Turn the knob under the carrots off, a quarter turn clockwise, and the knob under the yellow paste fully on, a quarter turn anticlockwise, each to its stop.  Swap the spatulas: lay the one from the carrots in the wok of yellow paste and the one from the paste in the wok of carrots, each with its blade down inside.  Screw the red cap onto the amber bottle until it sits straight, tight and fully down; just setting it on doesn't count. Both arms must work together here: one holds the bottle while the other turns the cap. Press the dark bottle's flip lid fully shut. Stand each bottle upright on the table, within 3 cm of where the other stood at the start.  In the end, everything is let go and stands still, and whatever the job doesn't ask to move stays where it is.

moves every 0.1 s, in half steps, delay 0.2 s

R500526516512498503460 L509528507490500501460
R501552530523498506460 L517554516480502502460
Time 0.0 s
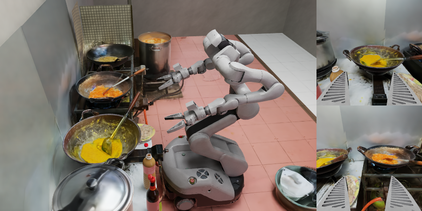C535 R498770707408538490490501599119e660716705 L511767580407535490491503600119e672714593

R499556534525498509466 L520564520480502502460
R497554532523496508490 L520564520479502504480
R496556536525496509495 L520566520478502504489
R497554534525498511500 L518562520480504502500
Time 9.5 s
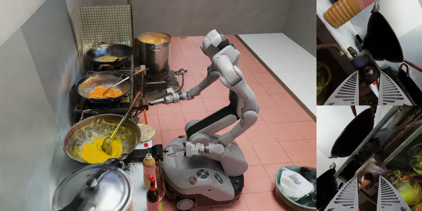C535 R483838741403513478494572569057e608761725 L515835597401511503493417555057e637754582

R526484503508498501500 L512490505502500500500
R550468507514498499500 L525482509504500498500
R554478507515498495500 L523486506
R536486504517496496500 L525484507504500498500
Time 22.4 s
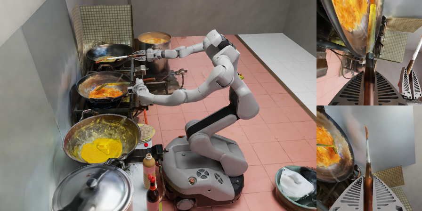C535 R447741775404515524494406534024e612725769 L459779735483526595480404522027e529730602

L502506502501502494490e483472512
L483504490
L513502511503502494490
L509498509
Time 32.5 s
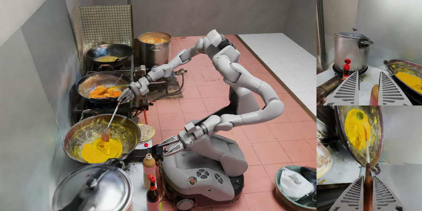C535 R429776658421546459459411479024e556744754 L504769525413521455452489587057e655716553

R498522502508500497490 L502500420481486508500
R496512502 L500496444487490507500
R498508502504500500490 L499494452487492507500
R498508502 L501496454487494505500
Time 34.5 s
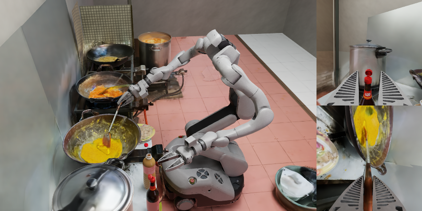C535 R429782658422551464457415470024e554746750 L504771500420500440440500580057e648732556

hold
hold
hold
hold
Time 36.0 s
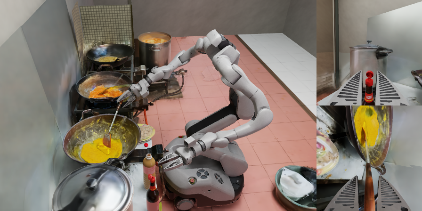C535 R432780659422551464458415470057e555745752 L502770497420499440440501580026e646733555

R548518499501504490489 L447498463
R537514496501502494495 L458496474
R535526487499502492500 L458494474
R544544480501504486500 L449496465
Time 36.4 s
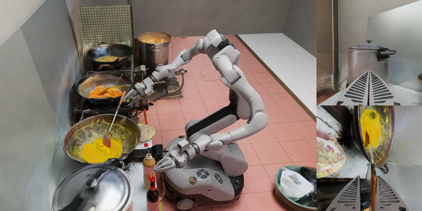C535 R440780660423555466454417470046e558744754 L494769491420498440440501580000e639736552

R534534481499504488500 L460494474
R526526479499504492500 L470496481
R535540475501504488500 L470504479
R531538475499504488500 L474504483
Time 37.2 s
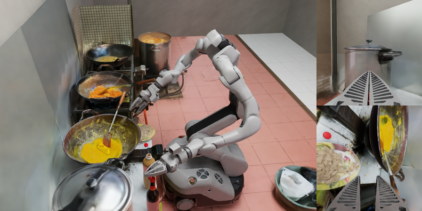C535 R454796653431567471440425471046e559751746 L483769483420498440440501580000e629739548

R537546474501506486500 L513514511
R528534477499504490500 L511512509
R527534475499504488500 L505516507
R535548471502506482500 L500522504
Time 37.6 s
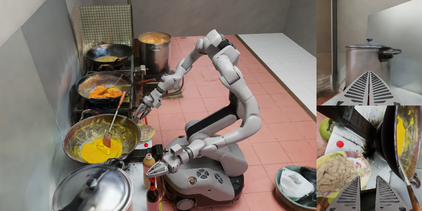C535 R461806649437573474433432471046e560755739 L485771484420498440440501580000e630739549

R525532474499506488500 L498522502
R519526474499506488500e475502471 L500528500e497514512
R529540471502506480500e466500462 L498524500e495514512
R521534468502508476500 L498522498
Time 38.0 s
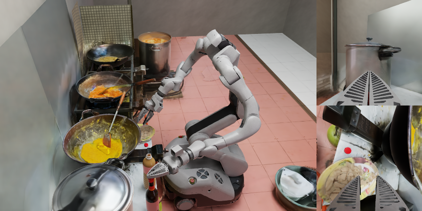C535 R467814644444579476425439473046e558757733 L485773485420498440440501580000e630740550

R520532466500508476500 L498518502
R518530466500508476500 L498510504
R515526469500508476500 L498508502
R509520469500508476500e445480452 L498508502
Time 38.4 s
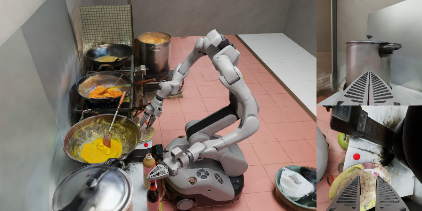C535 R472822640456588481415453476046e551757724 L485776484420498440440501580000e629742551

R505518468503508474500e436470453 L498508502
R491508471502510476500 L503486510500500498540
R497510470503510474500 L508464517502502496540
R501510472502508476500 L525472535503504494540
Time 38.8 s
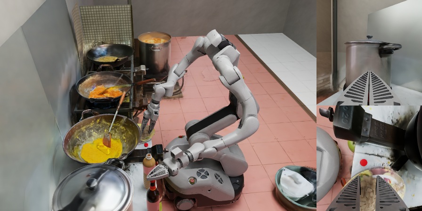C535 R475828635473595485407470480046e543754714 L485776485420498440440501580006e629742551

R496506476502506482500 L539498556503506492540
R500508476502506482500 L544510559505506492540
R503508474500506480500e466468458 L542514561505506492540
R501506474500506480500e464464456 L538520562505508492540
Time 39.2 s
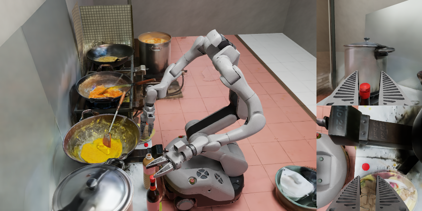C535 R476832631487599489402486485046e535749704 L490771493418501443443502582068e637737551

R492504479501504486500 L532522558503508492530
R496500483501502492500 L522528559503508492514
R501498488 L516534562505508492500
R503496490e481484506 L511532553505506492500e516500518
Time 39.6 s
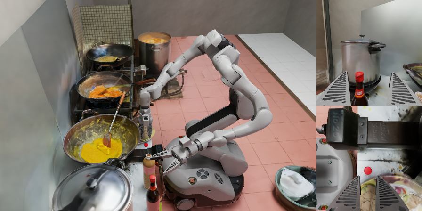C535 R476834628499600490401498489046e530743697 L497775505415507447447502585117e645732554

R505496492e477480512 L507538551503506492500e510506517
R488492501 L503548555505508492500
R494494499 L501548554505508492500
L501548554505508492500
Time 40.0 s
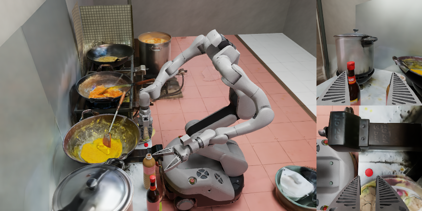C535 R477834627501599490401500489046e527741696 L499782516413513452452503588119e648732556

Re481482510 L501550554505508492500
Re479480512 L499546548503508492500
R485494505 L499528530501506494500
L498522524500504496500
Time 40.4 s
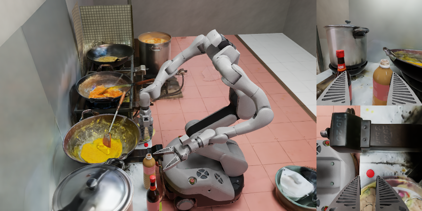C535 R477834626501599490401500489046e526740697 L499792527411519458457502590119e648733557

R504502500 L499524528502504496500
R504502500e485484509 L499522526502504496500
Re483482508 L498518522
R490496503 L498516516500502496500
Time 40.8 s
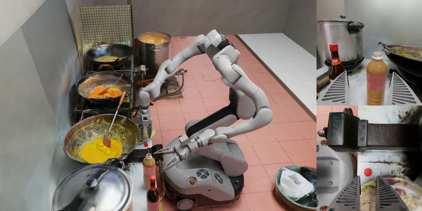C535 R477834626501599490401500489046e525739697 L499797533411522461460502592119e647734558

L499512512
R504502500 L499508512502502498500
R504502500 L497506510
L499508508
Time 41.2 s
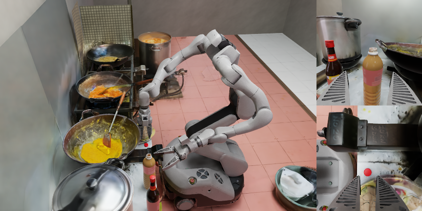C535 R476834627500599490401499489046e523737698 L499800536410523462461502592119e647734558

Re487486505 L499510508500502498500
Re487486505 L499508508
R490494501 L497506508
L498502504
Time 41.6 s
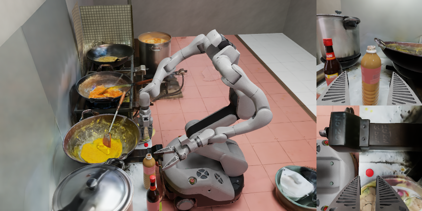C535 R477834627501599490401500489046e522736698 L499801538410524463462502593119e647735558

hold
hold
hold
hold
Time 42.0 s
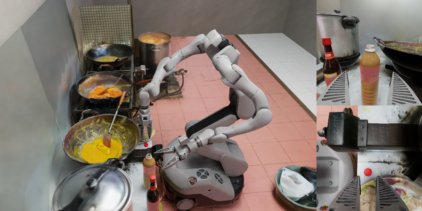C535 R476834627500599490401499489046e522735699 L499802538410524463463502593119e646735558

hold
hold
R503526494 L477506492
R503552490 L455512483
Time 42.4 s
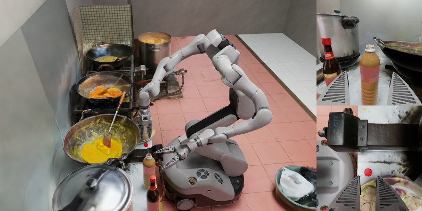C535 R476834627500599490401499489046e522735698 L499802538410524463463502593119e646735558

R511558487 L448514481502500500500
R511552489 L451514483
R507536491 L455512483
R507524493 L457512484
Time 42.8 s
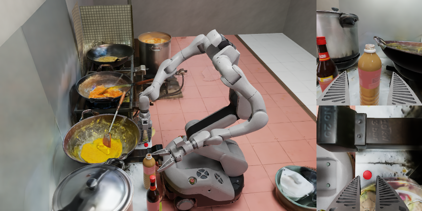C535 R476842626500599490401499490046e525737695 L491804535410524463463502593119e641739557

R503518494 L459512486
R502516496 L459512486
R500510496500498502460 L475508489502500500460
R500506496500498502460 L490502495502500500460
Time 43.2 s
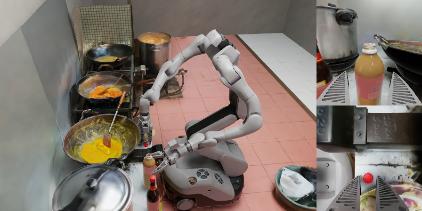C535 R477847625501599490401500490046e527739693 L483806532410524463463502593119e634743556

R502504498500498502473 L500504500502500498460
R502502496500498500473 L500504500500500498460
R500502500500500500473 L502504498500500498460
L502504496500500500460
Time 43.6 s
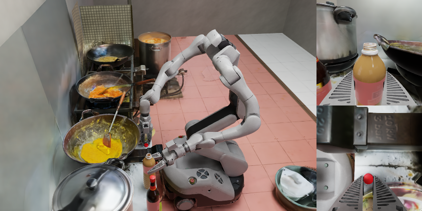C535 R477847624500599490401499489027e527739693 L481806532410524464463502593084e632744556

R500484502 L502478498
R500468504 L502450498
R495466506 L500460502
R494476503 L500488504
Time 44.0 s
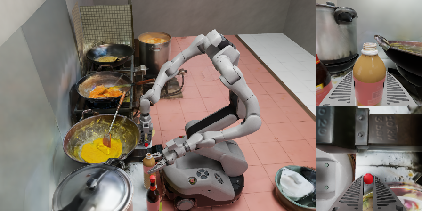C535 R477846624500599490401499489027e527739693 L481804531410525463463502593084e633743555

R496482502
R498484502
R498486502
R498486502
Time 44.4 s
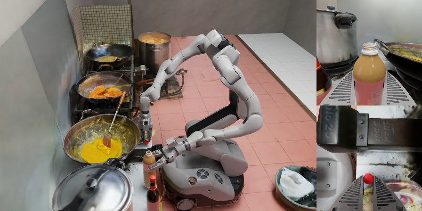C535 R477842625500599490401499489027e525738695 L481801532410525464463502593084e634741554

R498486502
R500490500
R500494500
R500496500
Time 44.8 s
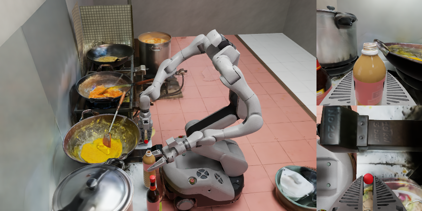C535 R477840625500599490401499489027e524737696 L481801532410525464463502593084e634741554

R500496500
R500496500
hold
hold
hold
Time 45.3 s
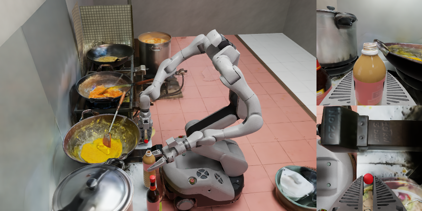C535 R477839626500599490401499489027e524737697 L481800532410525464463502593084e635741554

hold
R523480506502490502490 L527498511500508500490
R545462513504480504490 L552498521500514500490
R544460519506480505490 L560504524502516498490
R538458522505480507490 L560504524502516498490
R540454522505476509490 L562502526500518500490
R538454520505476507490 L562504526500516500490
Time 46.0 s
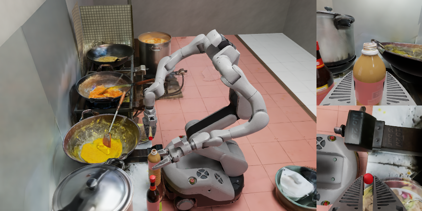C535 R486832627500600492403498477027e521735703 L490800535407525472471501596084e641734553

R532454517503478506490 L566506523500516500490
R530452517503478508490e470450523 L570504527500518500490
R524462517503482506490e470452515 L560504520500516498490
R519454514503480508490 L562506522500516498490
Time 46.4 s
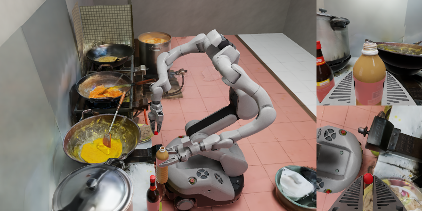C535 R496824631498600495408496461027e517729710 L501799540404524484484501599084e648726552

R532450517505476507490 L568504527500518500490e527470509
R533458515506480505490 L558504522500514500490e523476510
R531458515503480506490 L554506522500512500490
R540454520505476507490 L557506530500516500490
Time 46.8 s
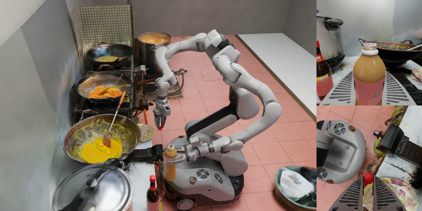C535 R502815634494600497415494448027e512720712 L513799545403524496496501600084e653719552

R533460515505480507490e478444496 L550506523500514498490
R531458513503478506490e479438492 L544508527500512500490
R533448513503474508490 L542512538500514500490
R529456513503478506490 L537512534498512500490
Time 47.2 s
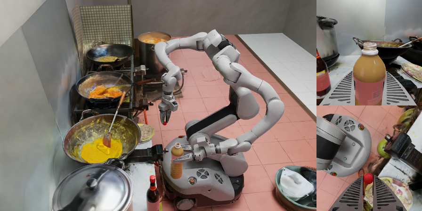C535 R510807638492600500423494436027e508711712 L523800550403524505506501600084e656715553

R513480507508448503490 L530518545498514500490
R504498504510412501490 L530524561500516500490
R491492493504436502490e489412507 L518516540500510500490
R488490495506438501490e494418501 L508518541500506500490
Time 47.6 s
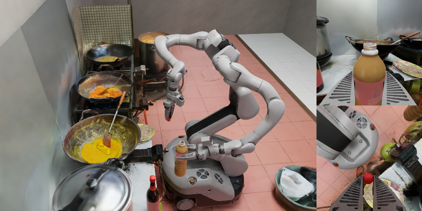C535 R516801640490599501446495416027e505698712 L530803558404524514515501599083e656715553

R492496495508420501490 L508526559500510500490
R492496497506434503490 L505520547500508502490
R496496500506436501490 L501520548500508502490e500528520
R496498500508422501490 L500528562500508500490
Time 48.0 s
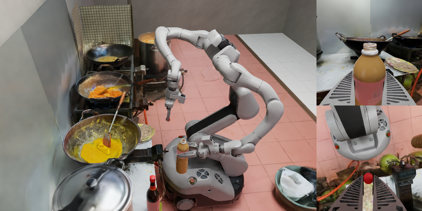C535 R516800639490599500493499400027e504683713 L532807567405524520521501598083e656719555

R498500502508434501490e504456482 L499526552500506500490
R500500500508434499490e502462476 L499530550500506500490
R496500498508420501490 L498532560500508500490
R498500504508432501490 L497524552500506502490
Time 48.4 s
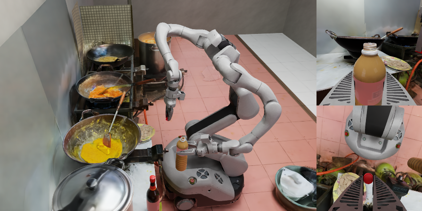C535 R516800638490599500540504408027e504675712 L532812578406524525526501597083e655724558

R501502506510432499490 L495524552500506502490
R500502504510422499490 L496530562500508502490
R501502506508432499490e500506480 L495524554500506502490
R504500504508432499490e498516482 L493522554500506500490
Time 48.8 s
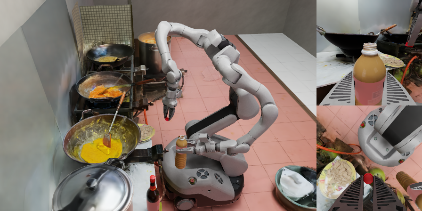C535 R516800638490599499580508441027e505671706 L532818589408524530531501595083e654729561

R508504505510420497490 L492526563500508500490
R509506509510434497490 L493526552500506500490
R509506513512434499490 L487524551500506500490
R505504507510420499490 L484524563498508500490
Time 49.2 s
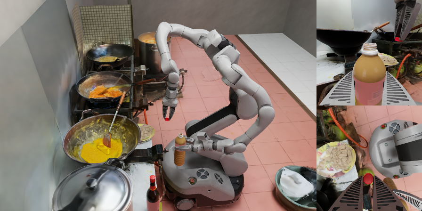C535 R516800637490599499599510489027e505672702 L531823601409524534535501594083e651735565

R511506513510436497490e499518492 L485522553
R510506517512436497490 L481520550500504500490
R505504509512422499490 L476522562500506500490
R509502509510432499490e509452489 L479518552
